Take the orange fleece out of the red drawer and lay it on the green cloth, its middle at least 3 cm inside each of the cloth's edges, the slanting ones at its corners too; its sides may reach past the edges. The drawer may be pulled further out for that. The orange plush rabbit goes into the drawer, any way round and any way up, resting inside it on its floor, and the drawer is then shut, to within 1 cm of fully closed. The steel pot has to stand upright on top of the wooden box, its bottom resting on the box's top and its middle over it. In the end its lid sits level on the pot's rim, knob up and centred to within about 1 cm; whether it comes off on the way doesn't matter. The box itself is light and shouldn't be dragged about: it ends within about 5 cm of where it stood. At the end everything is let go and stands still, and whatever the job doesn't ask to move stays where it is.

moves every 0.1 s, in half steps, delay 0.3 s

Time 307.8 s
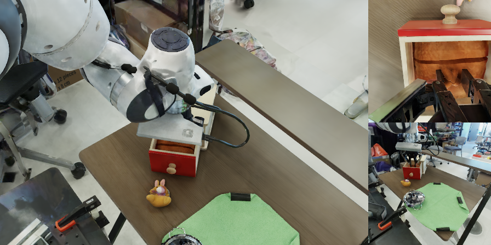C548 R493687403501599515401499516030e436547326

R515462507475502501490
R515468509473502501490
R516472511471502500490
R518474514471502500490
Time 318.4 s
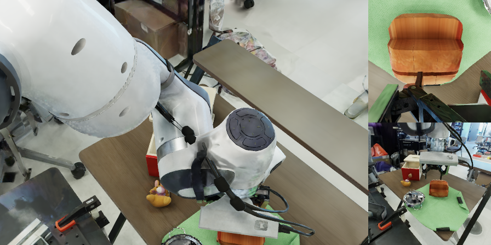C548 R521686356502598522401499512076e445542306

R404478513508494500500
R405480516509494498500
R407482516507494497500
R415486516507494497500
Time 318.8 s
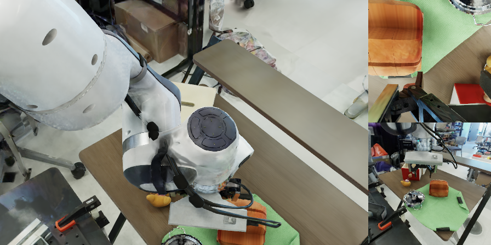C548 R507685360501596527400499508076e440538304

R435486510504494499500
R451492509504494499500
R464498507507494497500
R470502508507494497500
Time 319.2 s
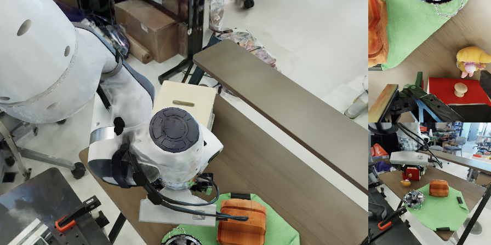C548 R494685364501595531400499506076e436536303

R474504509506494499500
R480508510504494499500
R484508511504496499500
R486510511504496499500
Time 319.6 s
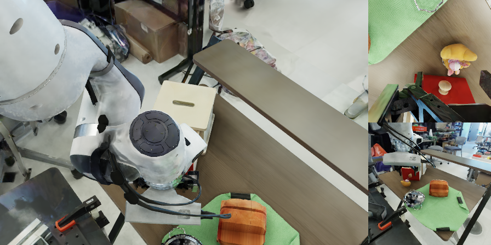C548 R487686366501594534400500503076e436535302

R485510513
R487510514504496501500
R490508510
R494504509
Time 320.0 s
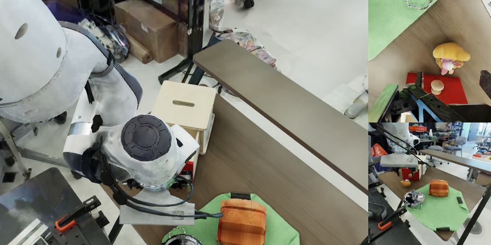C548 R484687367500593536400500501076e437536302

R501502506
R503500507
R503500507
R503498507
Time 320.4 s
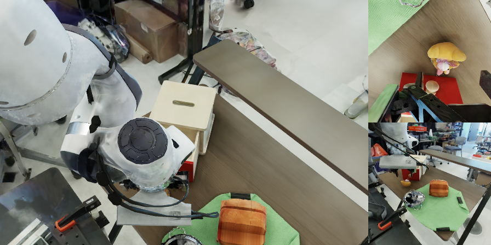C548 R483688368500593537400500500076e438537301

R503498507
R503500505
R503500505
R504500503
R504500503
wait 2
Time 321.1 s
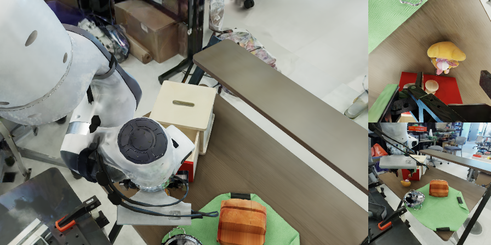C548 R483688368500593537400500499076e439537301

hold
hold
hold
R500522508
